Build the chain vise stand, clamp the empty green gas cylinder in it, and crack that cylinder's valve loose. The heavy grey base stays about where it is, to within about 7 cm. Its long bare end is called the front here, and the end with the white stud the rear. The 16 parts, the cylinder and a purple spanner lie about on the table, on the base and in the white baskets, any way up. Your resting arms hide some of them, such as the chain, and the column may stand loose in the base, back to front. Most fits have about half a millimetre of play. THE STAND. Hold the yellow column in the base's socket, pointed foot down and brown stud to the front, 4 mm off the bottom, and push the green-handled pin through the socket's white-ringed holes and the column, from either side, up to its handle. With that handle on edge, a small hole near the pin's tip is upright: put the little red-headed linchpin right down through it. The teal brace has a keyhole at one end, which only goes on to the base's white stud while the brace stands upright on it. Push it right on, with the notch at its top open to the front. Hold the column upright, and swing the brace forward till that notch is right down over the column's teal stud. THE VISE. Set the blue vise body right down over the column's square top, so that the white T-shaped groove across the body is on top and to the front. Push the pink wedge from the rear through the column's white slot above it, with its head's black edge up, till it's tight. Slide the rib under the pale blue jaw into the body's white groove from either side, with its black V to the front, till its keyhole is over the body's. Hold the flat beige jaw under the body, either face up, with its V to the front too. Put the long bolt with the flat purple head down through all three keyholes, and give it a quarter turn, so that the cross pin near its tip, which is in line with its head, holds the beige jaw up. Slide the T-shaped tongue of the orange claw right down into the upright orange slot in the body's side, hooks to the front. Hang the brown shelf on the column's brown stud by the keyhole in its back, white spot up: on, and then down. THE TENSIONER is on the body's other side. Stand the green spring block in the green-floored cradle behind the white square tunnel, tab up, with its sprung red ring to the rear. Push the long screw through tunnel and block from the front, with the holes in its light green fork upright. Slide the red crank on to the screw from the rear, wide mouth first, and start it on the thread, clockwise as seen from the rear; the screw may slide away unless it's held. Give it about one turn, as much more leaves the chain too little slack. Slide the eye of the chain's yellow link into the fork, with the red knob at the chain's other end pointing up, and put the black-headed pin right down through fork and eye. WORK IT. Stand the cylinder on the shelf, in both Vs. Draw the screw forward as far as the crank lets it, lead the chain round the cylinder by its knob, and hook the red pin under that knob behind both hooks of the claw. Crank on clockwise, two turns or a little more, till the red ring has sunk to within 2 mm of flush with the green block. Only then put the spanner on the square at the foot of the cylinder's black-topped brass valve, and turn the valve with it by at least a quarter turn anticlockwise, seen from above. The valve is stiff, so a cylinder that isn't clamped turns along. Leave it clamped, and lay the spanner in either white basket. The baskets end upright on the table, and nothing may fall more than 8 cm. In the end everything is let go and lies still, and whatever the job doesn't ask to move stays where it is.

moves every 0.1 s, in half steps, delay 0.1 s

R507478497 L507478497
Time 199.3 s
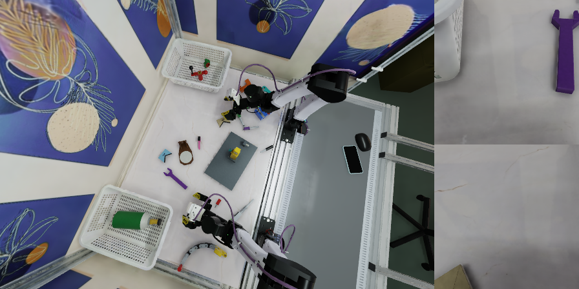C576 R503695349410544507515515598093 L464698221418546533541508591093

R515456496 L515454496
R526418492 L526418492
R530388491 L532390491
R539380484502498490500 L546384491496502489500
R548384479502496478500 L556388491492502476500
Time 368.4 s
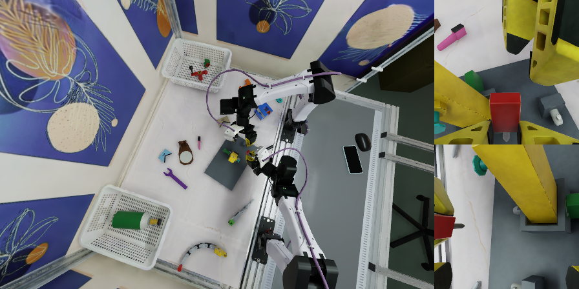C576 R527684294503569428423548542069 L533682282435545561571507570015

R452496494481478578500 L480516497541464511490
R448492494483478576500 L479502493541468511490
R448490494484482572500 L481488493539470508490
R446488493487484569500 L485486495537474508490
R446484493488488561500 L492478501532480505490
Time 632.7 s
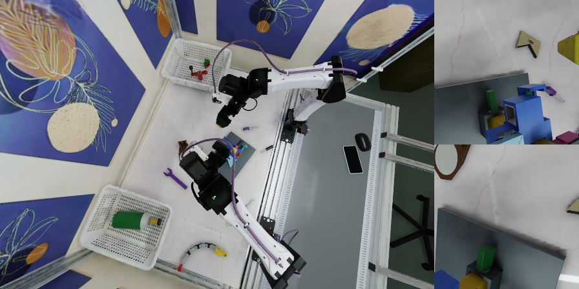C576 R503675321456585471541547578092 L491653278497577564560450563093

R509558546508546451500 L457420515525440498500
R513562547510546451500 L457420513527440498500
R517564547512546449500 L457416513529438499500
R521564548514546450500 L459410514531440499500
R523564548516546450500 L460408512533440497500
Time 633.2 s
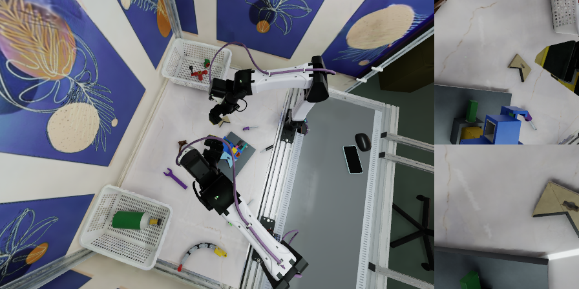C576 R500684328472594483569532565092 L487650280488575565531440574093

R527562547518546452500 L458406511533440497500
R531560548518544452500 L458406509535440498500
R534554542517538456500 L460404510537442498500
R534546538517532460500 L462404508537442496500
R536534526513522470500 L463402506539442496500
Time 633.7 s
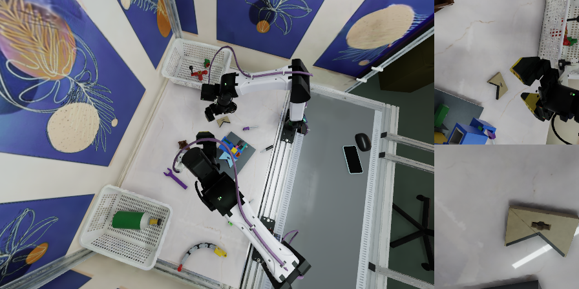C576 R499693334488599495586513549092 L484645282478571567500432573093

R536522518510514475500 L463398506541442497500
R532516513507510479500 L463396504543444497500
R531514511505506481500 L463394504543444497500
R531514511505504481500 L465392502545444497500
R529514509505504481500 L467392501545448499500
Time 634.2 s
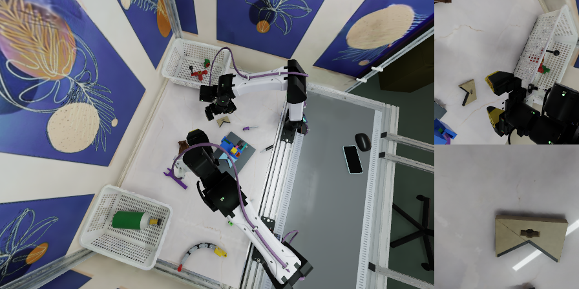C576 R500695336492600498590508543092 L481640284470567568470426560093

R527514508505504483500 L472400499540456504500
R521510506502502488500 L472404497538460506500
R516504503501502492500 L474406496535462508500
R508500501 L476406496535464508500
L477404494535464508500
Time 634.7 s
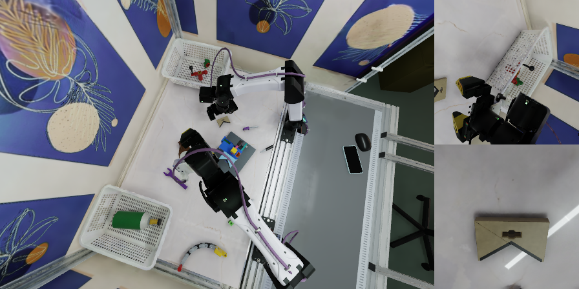C576 R504697337500600501591500542092 L479636285463563569452424544093

L477402494535466508500
L479406494530472513500
L483410493528478517500
L485416493523482520500
L485420493521484520500
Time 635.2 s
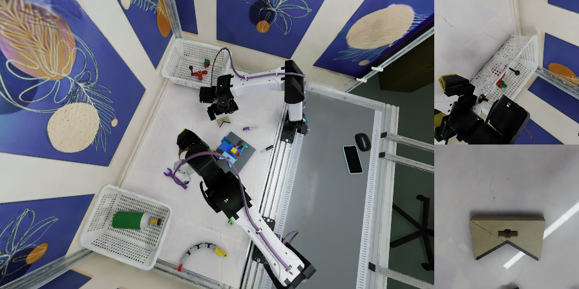C576 R504697337500600501591499541092 L477634285460560569444424533093

L487424492519484521500
L487424492519484521500
L487430494517486521500
L485452495512490516500
L484480499505492509500
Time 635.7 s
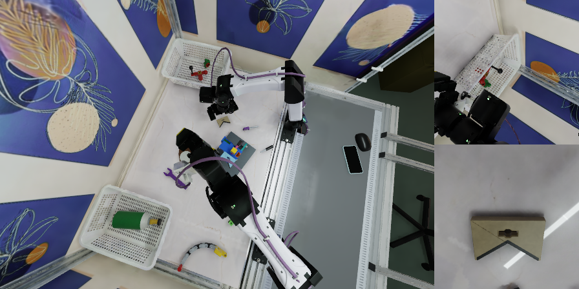C576 R504697337500600501591499541092 L477625284453552571448418525093

L487502504
L493510505
L495510505
L499512506
L499512506
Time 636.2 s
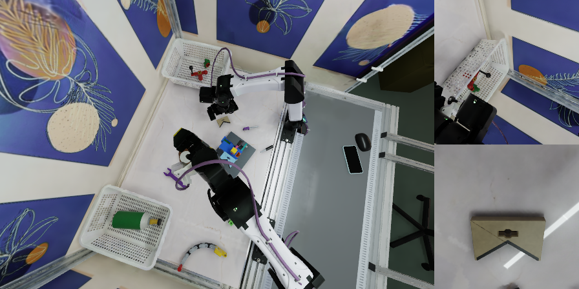C576 R504697337500600501591499541092 L476622284449549571450416522093

L499512506
L499512506
L499510506
L499508504
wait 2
L502498500
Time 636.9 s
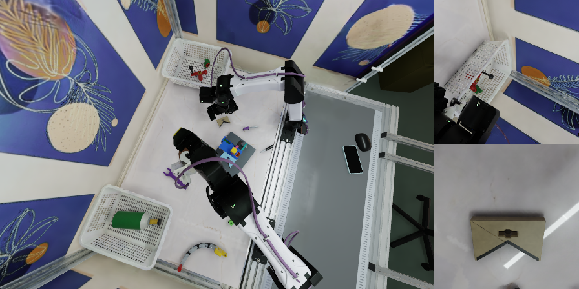C576 R504697337500600501591499541092 L475624284449550570449417522093

L502498498
L502498498
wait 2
R498518500
R500534500
R500548500
R506556499
R506554499
R504544499
R504536501
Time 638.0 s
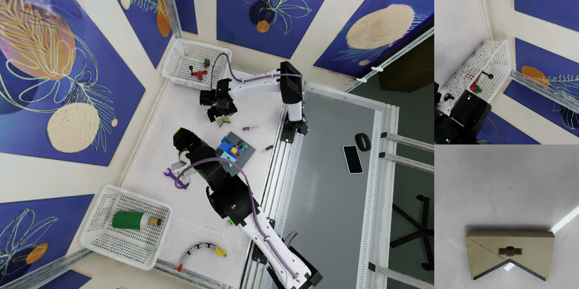C576 R504703337500600501591500541092 L475624284449550570449417522093

R504532501
R508532499
R508532499
R510532500
R510528500
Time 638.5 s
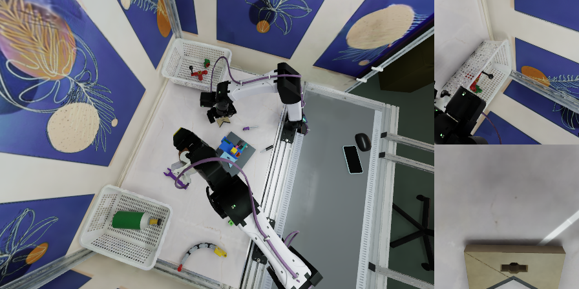C576 R503707337499600501591501541092 L475624284449550570449417522093

R512524500
R512518500
R512516500
R512516500
R514516498
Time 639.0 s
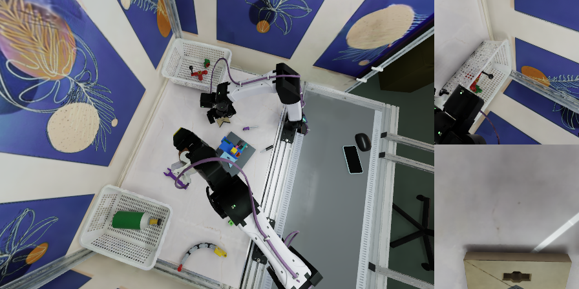C576 R503709337498600501591501541092 L475624284449550570449417522093

R512512500
R506506499
hold
hold
R502500500500500500460
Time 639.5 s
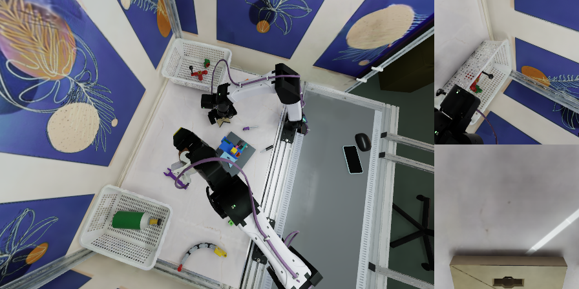C576 R504710337500600501591500542092 L475624284449550570449417523093

R502500500500500500460
R502500500500500500460
R502500500500500500460
R502500500500500500460
R502500500500500500460
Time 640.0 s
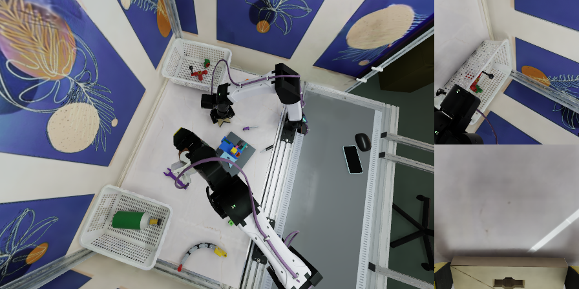C576 R504710337500600501591500541067 L475624284449550570449417523093

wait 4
R500478500 L492506513
R498458498 L484514524500498498500
R477438490500506512490 L484514524
R459418481498510522490 L484520522
R438404472498516534490 L487530518
R429390464495518542490 L487530518
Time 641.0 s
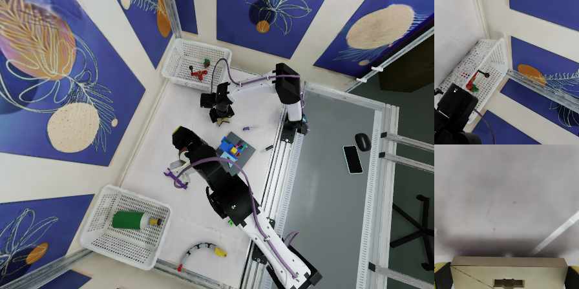C576 R502708337498600501592502539067 L475622285449548571450416522093

R431394462496516540490 L489528516
R423390461495516546490 L489528516
R419388460492516547490 L490524515
R425392461492516547490 L492514509
R422380457490516551490 L497500506
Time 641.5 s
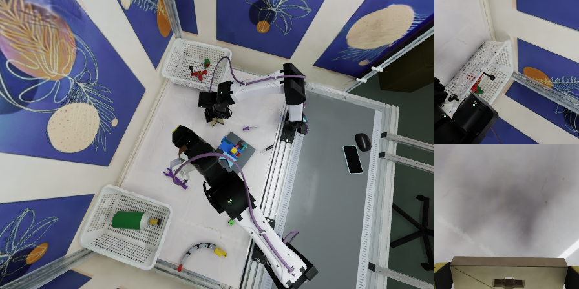C576 R495699332484599501594515530067 L474626287450551570449418524093

R421370453487516553490 L500492502
R424370455488514551490 L500492502
R425362453485514552490 L498492500
R431358452483514554490 L496492499
R435360453483512552490 L496494499
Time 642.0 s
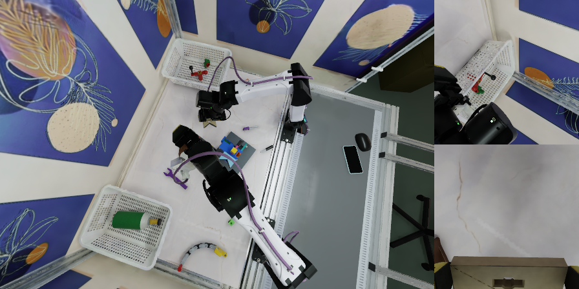C576 R486688326466594498592534520067 L474627287450551570448418523093

R437352449481512554490 L498494500
R448370459484508546490 L498496498
R448364457482508548490 L498496498
R452362458482508548490
R449346451479508551490
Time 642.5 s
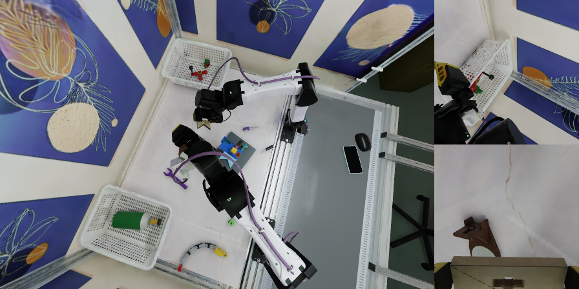C576 R480678321452588495587548511067 L474626288450551570448418523093

R456358456482504546490
R458348457480506549490
R462348457480506549490
R468364462483504544490
R469350456480504547490
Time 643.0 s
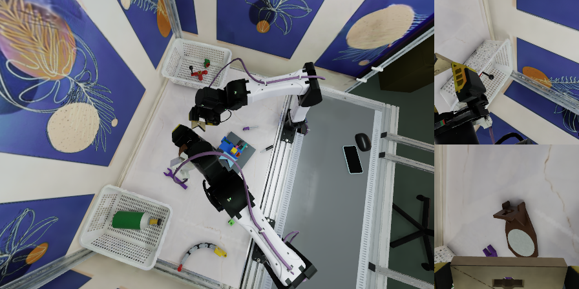C576 R476668315441580491580559502067 L474626288450551570448417522093

R469336452476504551490
R472348459480502545490
R477362468483500542490
R479358468483500542490
R482354463481502543490
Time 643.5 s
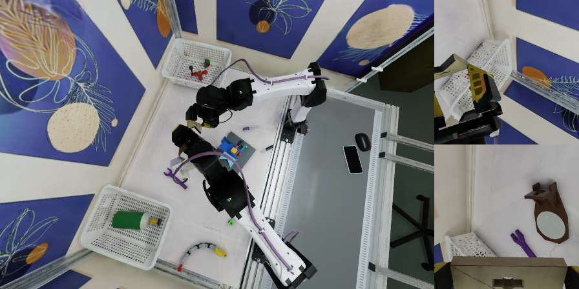C576 R473659311433573488574567495067 L474626288450550570448417522093

R483360465483500542490
R486352463481500543490
R487350467481500543490
R489350468481500543490
R491354468483498544490
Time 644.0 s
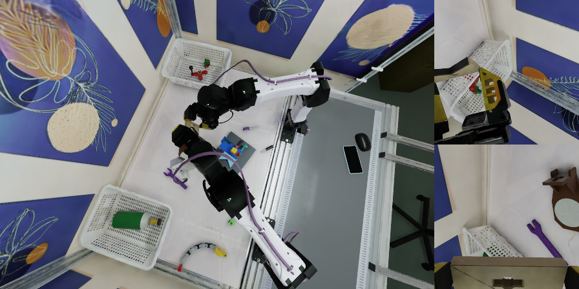C576 R472653308428568486569571489067 L473626287450550570448417522093

R493358468483498542490
R495364471485498540490
R494368473486498538490
R496370475486496536490
R496368475486498538490
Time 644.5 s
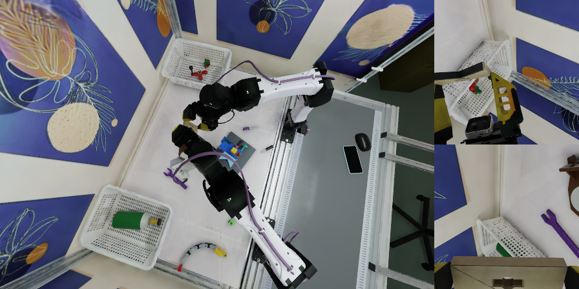C576 R471648305424563483565574485067 L473626287450550570448417522093

R498366475486496538490
R498372477488496537490
R499378480490496535490
R499382482490496535490
R499386482491496533490
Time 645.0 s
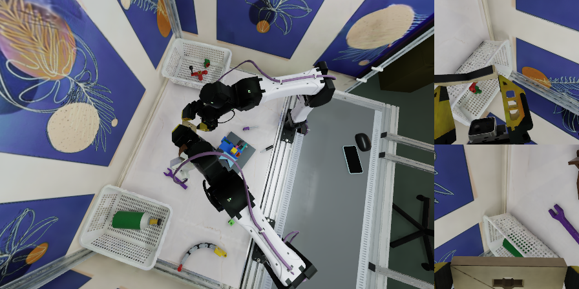C576 R471645304423561482564575483067 L473626287450550570448417522093

R501386482491496533490
R501386482491496533490
R501396484493496529490
R500424490494498521490
R497468495496500510490
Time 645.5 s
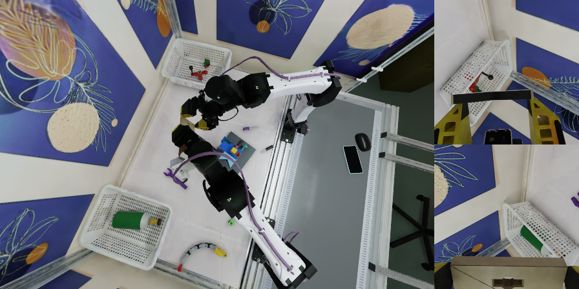C576 R471632302416550479554582481067 L473626287450550570448417522093

R496510499
R496528499501500494490
R496528499501500494490
R496528499503500494490
R496528499503500494490
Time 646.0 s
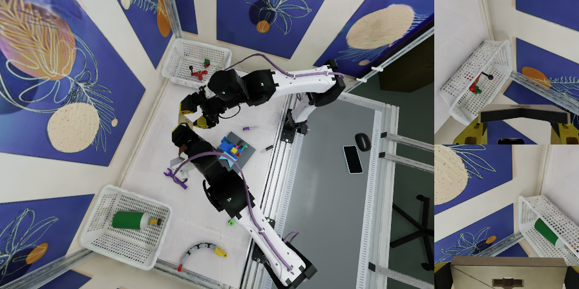C576 R471628302414546479550584479067 L473626287450550570448417522093

R496524499503500494490
R496518499
R496514499
R496514499
R496514499
R496512501
